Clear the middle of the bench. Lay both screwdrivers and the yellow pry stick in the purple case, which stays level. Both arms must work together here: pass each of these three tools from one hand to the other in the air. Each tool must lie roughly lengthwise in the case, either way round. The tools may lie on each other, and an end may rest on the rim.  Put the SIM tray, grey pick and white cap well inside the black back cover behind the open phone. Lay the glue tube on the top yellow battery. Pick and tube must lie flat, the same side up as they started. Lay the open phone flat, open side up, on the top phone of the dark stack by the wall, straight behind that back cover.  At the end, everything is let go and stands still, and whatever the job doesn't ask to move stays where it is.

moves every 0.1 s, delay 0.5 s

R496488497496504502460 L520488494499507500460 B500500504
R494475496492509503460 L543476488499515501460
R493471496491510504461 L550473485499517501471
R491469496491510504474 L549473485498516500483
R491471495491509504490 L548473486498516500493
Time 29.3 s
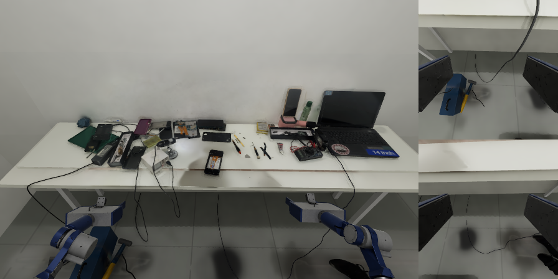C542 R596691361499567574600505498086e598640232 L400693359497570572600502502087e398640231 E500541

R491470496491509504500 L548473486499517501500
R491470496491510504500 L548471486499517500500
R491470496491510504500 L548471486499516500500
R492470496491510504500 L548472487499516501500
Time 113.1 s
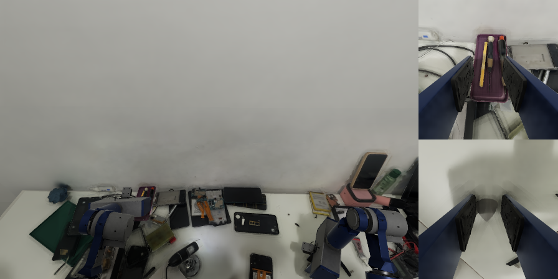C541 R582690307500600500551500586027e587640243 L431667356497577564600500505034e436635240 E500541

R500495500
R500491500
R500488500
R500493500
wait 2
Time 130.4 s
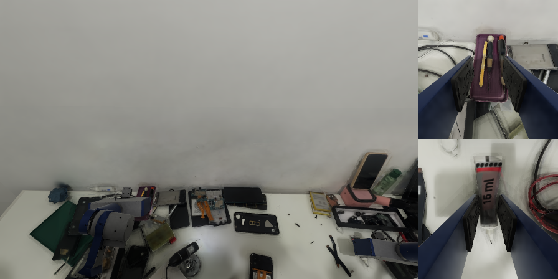C541 R630689318507594533598499481021e582641241 L431667356497577564600500505034e436635240 E500541

R494476518e515499518
R488474536500498500490e515496533
R487473541
R487473541500498500490
R487472542
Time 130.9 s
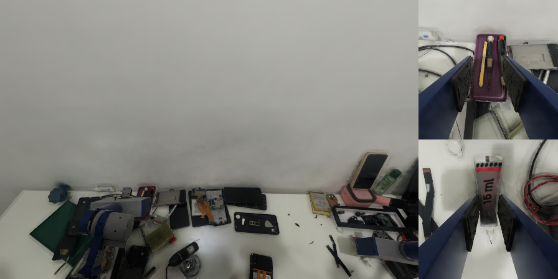C541 R630684316507594532598500481021e583641243 L431667356497577564600500505034e436635240 E500541

R487472542501498500490
R486472541
R486471542501498500490
R493483524
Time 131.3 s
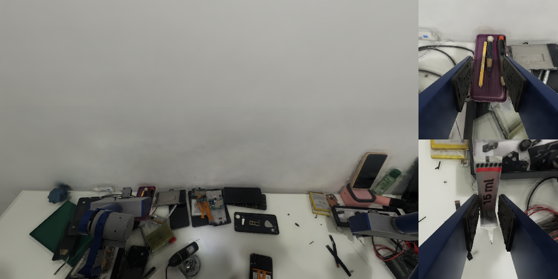C541 R625673330506594532598499483021e588639256 L431667356497577564600500505034e436635240 E500541

R499495507
hold
hold
hold
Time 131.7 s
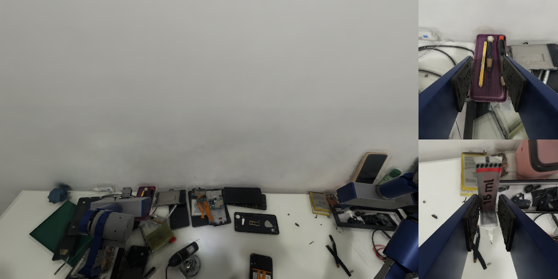C541 R619662348505594533599500485021e589633273 L431667356497577564600500505034e436635240 E500541

hold
R499505502
R498511505
R498512506
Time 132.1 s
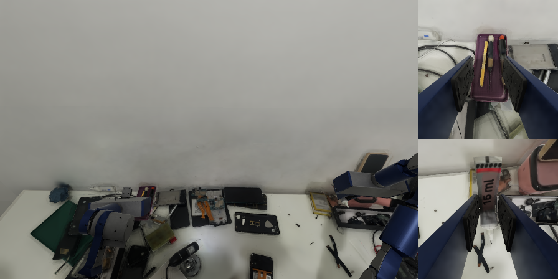C541 R618658353505594534599500487021e590630278 L431667356497577564600500505034e436635240 E500541

R497512506
R497512506
R498512506
R499507503
R498507503500499499490
R498511506
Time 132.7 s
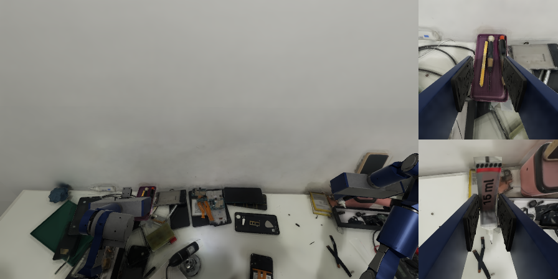C541 R618662355505594534599500486021e589631277 L431667356497577564600500505034e436635240 E500541

R498513506
R498512506
R497512506
R497512506
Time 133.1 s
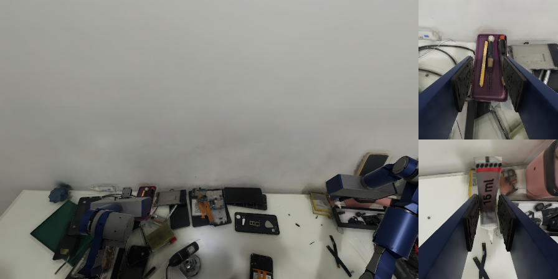C541 R617667357505594534599500487021e588631276 L431667356497577564600500505034e436635240 E500541

R498507503
R499507504
R498511506
R497512506
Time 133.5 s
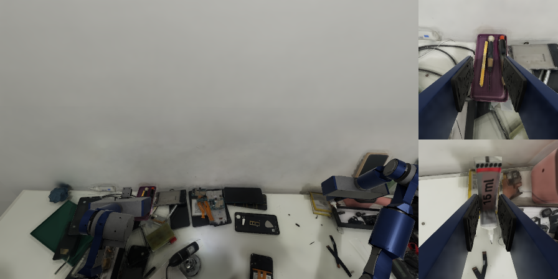C541 R616672359505594534599499487021e587631275 L431667356497577564600500505034e436635240 E500541

R498512506499499500490
R498512506
R497512506
R498507503
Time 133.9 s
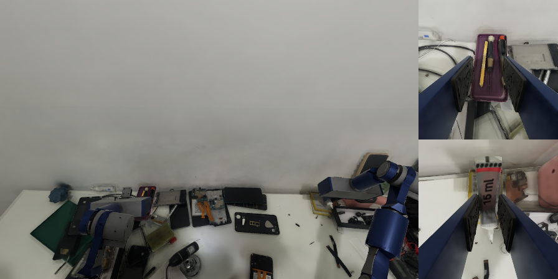C541 R615676361506594534599499487021e586631275 L431667356497577564600500505034e436635240 E500541

R500505501
R500508500
R500507500
R500505500
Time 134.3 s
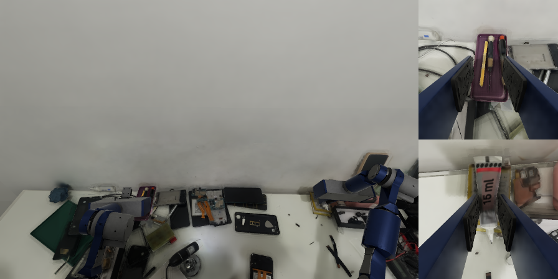C541 R614682363505594532599499488021e586631275 L431667356497577564600500505034e436635240 E500541

R500503500500500500515
R500501500500500500515
R499500500500500500506
hold
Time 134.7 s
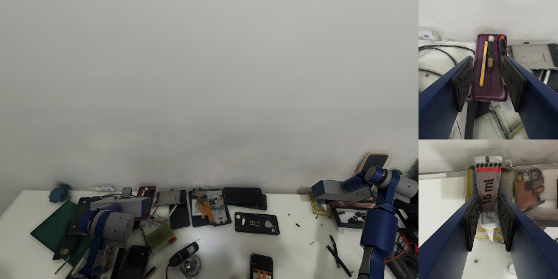C541 R614684364506594533599498488021e586631275 L431667356497577564600500505034e436635240 E500541

hold
hold
R500487500
R500474500
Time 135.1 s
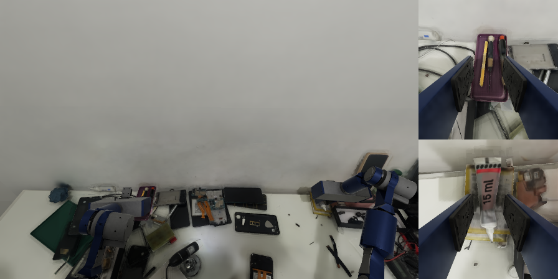C541 R614685365506594533599499488035e586631275 L431667356497577564600500505034e436635240 E500541

R489467489504500500540
R479462481507501499540
R475463477507501499528
R474463476507501499512
R475461477508501499500
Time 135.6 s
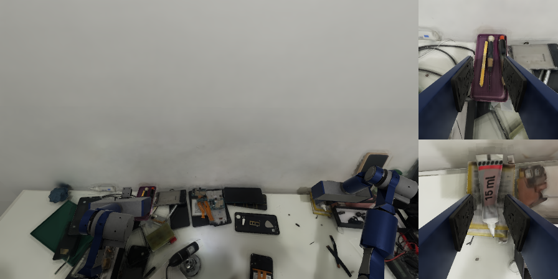C541 R614683363505595532599499488035e585632274 L431667356497577564600500505034e436635240 E500541

R475462477508501499500
R485480487504501500500
R496495497
hold
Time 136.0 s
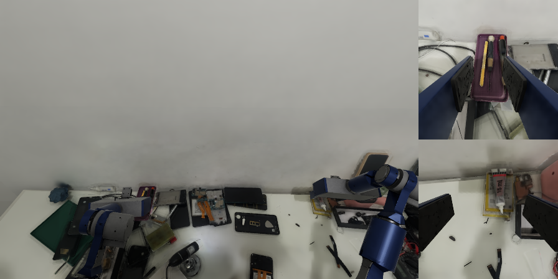C541 R605665357507591542599499487084e579633269 L431667356497577564600500505034e436635240 E500541

hold
hold
R500502499500501499500e500501498
R499507496498502498500e501502494
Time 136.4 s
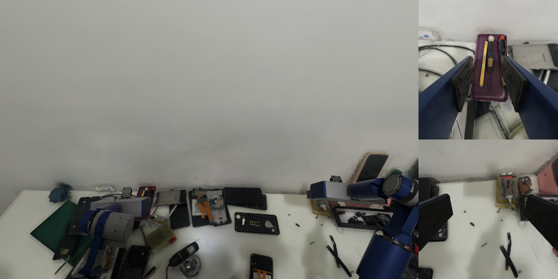C541 R597654350508587549599499486086e573635264 L431667356497577564600500505034e436635240 E500541

R498514492497503498500e502503489
R496520489496504496500e502505482
R494525484496506494500e503506477
R493528481496506493500e504507472
R491531477496506493500e505506468
R487530475498505492500e506505465
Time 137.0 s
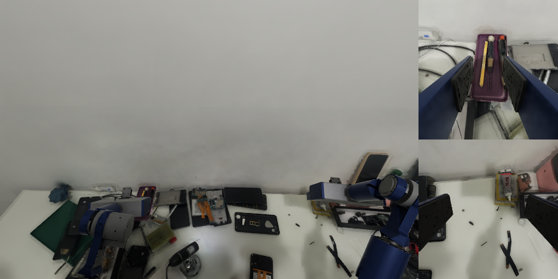C541 R597656349511587547598497483086e573635261 L431667356497577564600500505034e436635240 E500541

R483528473501504491500e507504461
R479526470503503492500e508502458
R474522470504501493500e508499459
R469519468506498494500e509497459
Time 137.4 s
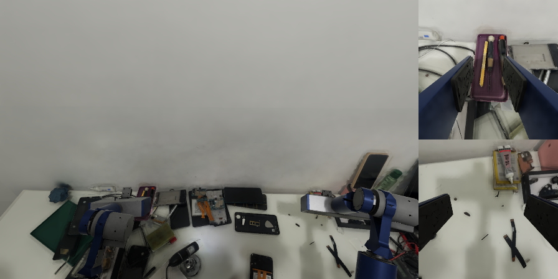C541 R594667342522589541596488474086e574638251 L431667356497577564600500505034e436635240 E500541

R462514467508496497500e510495458
R458509466508495500500e510493461
R454505465509494502500e510491463
R451501466509493504500e510490466
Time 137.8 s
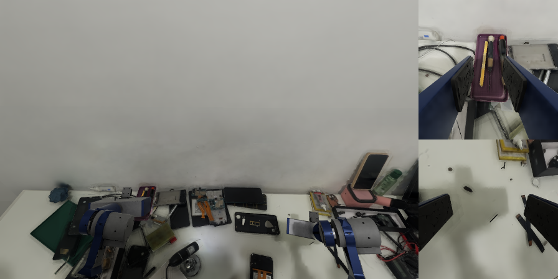C541 R586678330535584541592477467086e577639234 L431667356497577564600500505034e436635240 E500541

R452497466508493506500e509489470
R454494467508493508500e509489473
R460492470506494508500e508490477
R466492474504495507500e506491482
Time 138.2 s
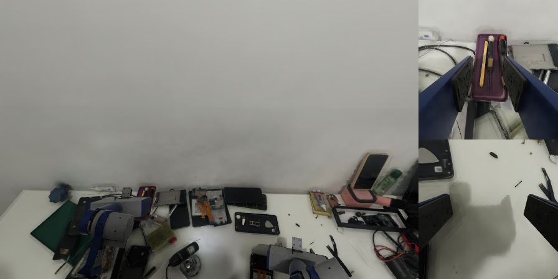C541 R569683316535577553593479469086e581636217 L431667356497577564600500505034e436635240 E500541

R475493481503496506500e505494488
R486496489502498504500e503496493
R495498496e501499497
hold
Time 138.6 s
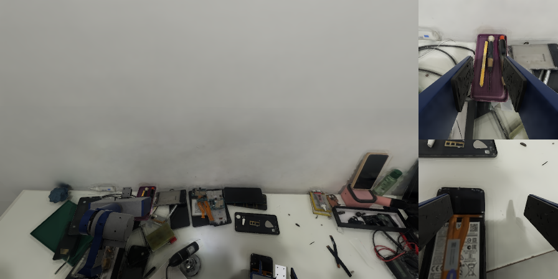C541 R549682302522572565597492476086e585632205 L431667356497577564600500505034e436635240 E500541

hold
hold
hold
R500506499
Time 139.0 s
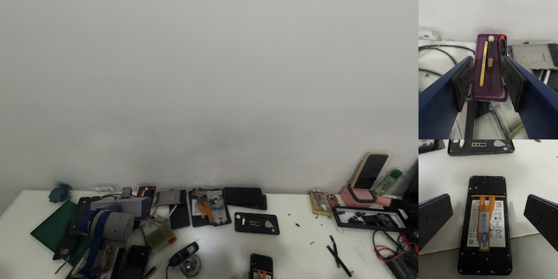C541 R540679296514571569598500480086e587629200 L431667356497577564600500505034e436635240 E500541

R499512497500501499500
R499513497
R499510498500501500500
R500510499
R500511500
R500508500
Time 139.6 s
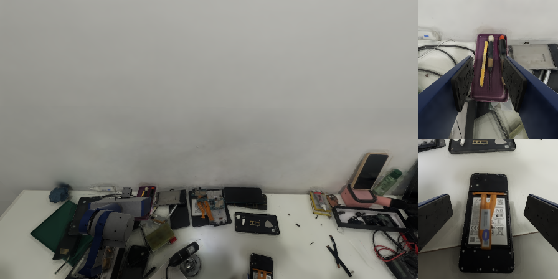C541 R540681295514571569598500480086e587629200 L431667356497577564600500505034e436635240 E500541

R500505500
R500503500500500500473
R500501500500500500473
R501500500500500500490
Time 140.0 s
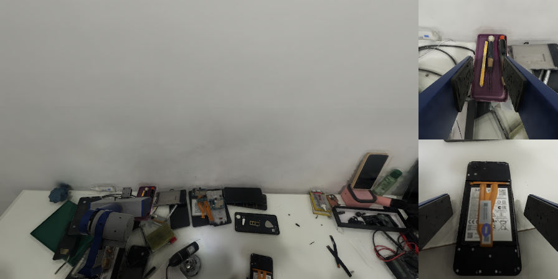C541 R539686294515571569598500479086e587629200 L431667356497577564600500505034e436635240 E500541

R500500500500500500490
R500500500499500500490
R500496500
R500492500
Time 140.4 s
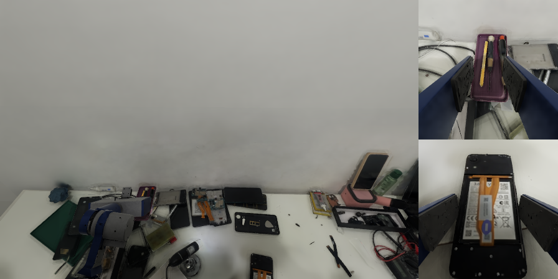C541 R539688293515571569598500479070e587630200 L431667356497577564600500505034e436635240 E500541

R500487500
R500484500
R499483513500493500490
R499483526500486500490
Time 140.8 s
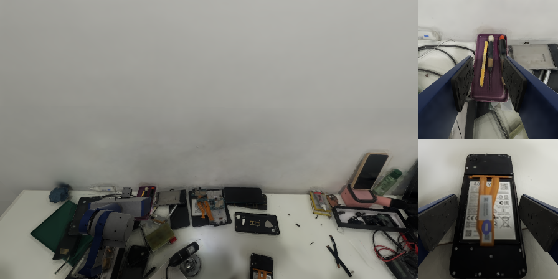C541 R539688293515571568598500479070e587630200 L431667356497577564600500505034e436635240 E500541

R499482530501484500490
R499482530500483500490
R499482530500483501490
R498482530500484501490
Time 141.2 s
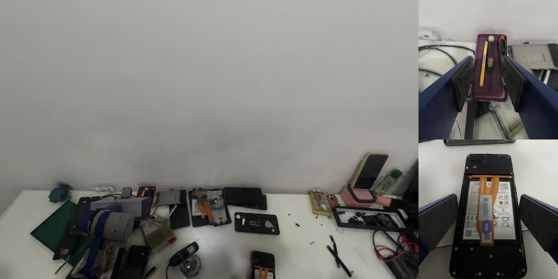C541 R539683294514572568598499481070e588630201 L431667356497577564600500505034e436635240 E500541

R498483529500483500490
R498482529500483500490
R498481530500484500490
R499480531501484500490
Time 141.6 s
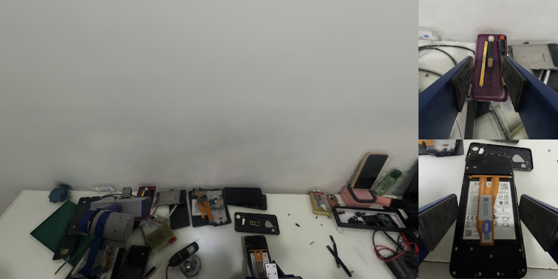C541 R539676306497572569600499506070e598634213 L431667356497577564600500505034e436635240 E500541

R499480530501483501490e539480557
R499481529500483501490e538473554
R499481529500483500490
R500481530501483500490
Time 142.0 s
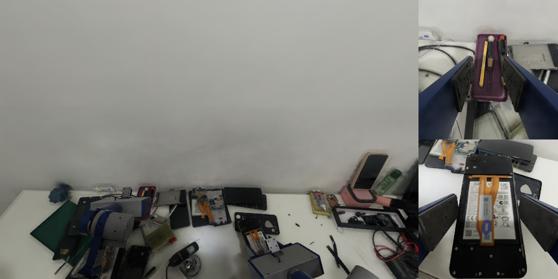C541 R538668319480573565595500530070e613635234 L431667356497577564600500505034e436635240 E500541

R500488518500491500490
R501497504
R498499499
hold
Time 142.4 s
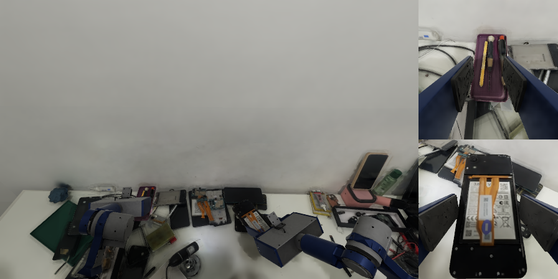C541 R538661332463572558585500553070e627627255 L431667356497577564600500505034e436635240 E500541

hold
hold
hold
hold
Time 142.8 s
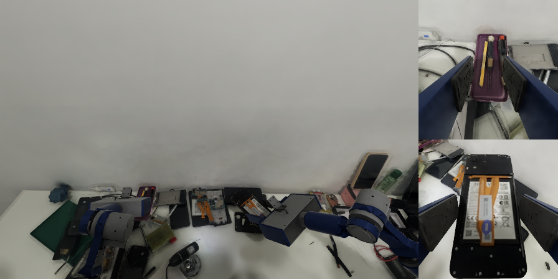C541 R538657339457572554578499562070e633621265 L431667356497577564600500505034e436635240 E500541

R500503504500497500490
R500507509500494500490
R500508512500494500490
R500508512500494500490
R500507510500494500490
R500508510500495500490
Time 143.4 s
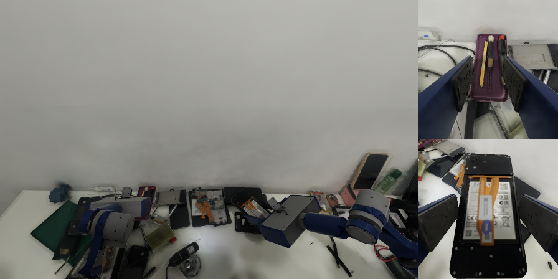C541 R537657338456572553577500563070e633620265 L431667356497577564600500505034e436635240 E500541

R500508511500494500490
R500508511500494500490
R500508511500494500490
R499507510500494501490
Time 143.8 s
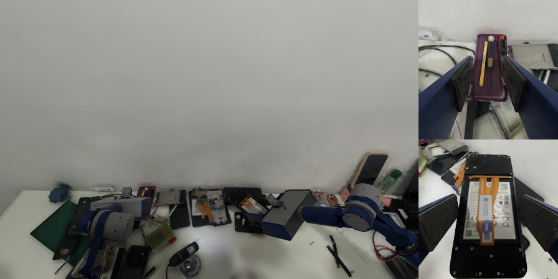C541 R537660343451572549571500570070e635618267 L431667356497577564600500505034e436635240 E500541

R500507511500495501490
R500508511500494500490
R499508511500494500490
R499508511499494500490
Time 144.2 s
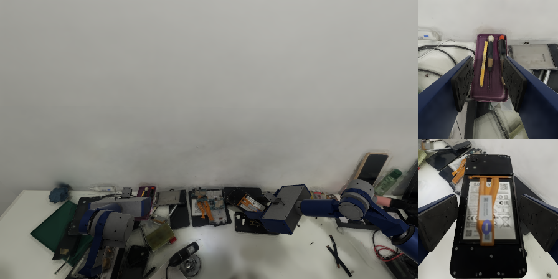C541 R537664347447572544564500577070e636615270 L431667356497577564600500505034e436635240 E500541

R500507510499494500490
R500507510500495500490
R499507510500495501490
R499506509500495501490
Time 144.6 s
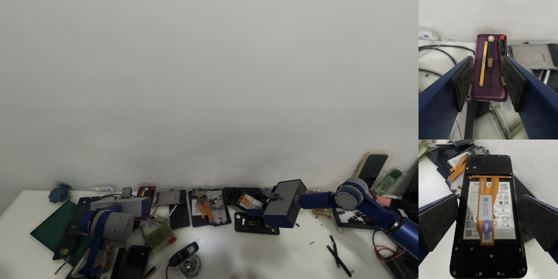C541 R537668352443572539557500582070e635614273 L431667356497577564600500505034e436635240 E500541

R499505509500495500490
R499505508500496500490
R500505507499497500490
R500504505499497500490
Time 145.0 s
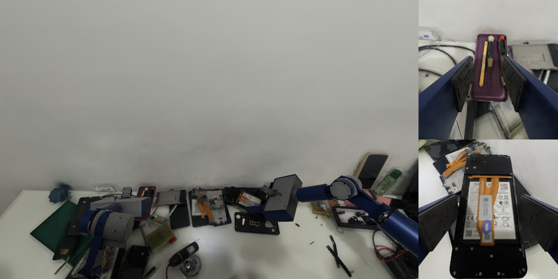C541 R537671356439572534549500587070e633614277 L431667356497577564600500505034e436635240 E500541

R499503504500497500490
R499503505500497500490
R499503505
R500502504500498501490
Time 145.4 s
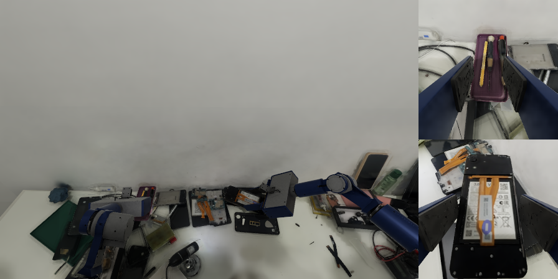C541 R537673360437572529542500591070e629614280 L431667356497577564600500505034e436635240 E500541

R500502503
R499502503500498500490
R499502503
R499501504500498500490
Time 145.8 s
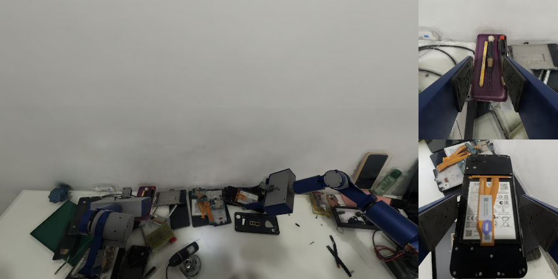C541 R537675362436572526538501592070e627614282 L431667356497577564600500505034e436635240 E500541

R500502504
R500502503500498500490
R499502503
R499502503500498501490
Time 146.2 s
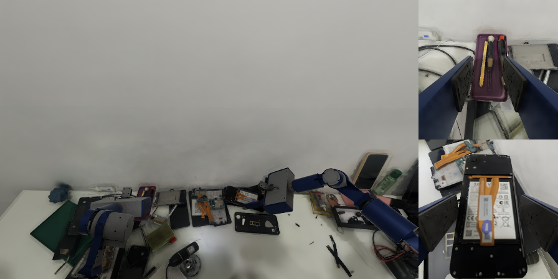C541 R537676363435572524536501593070e625614283 L431667356497577564600500505034e436635240 E500541

R500502503
R500502503499498500490
R500502503
hold
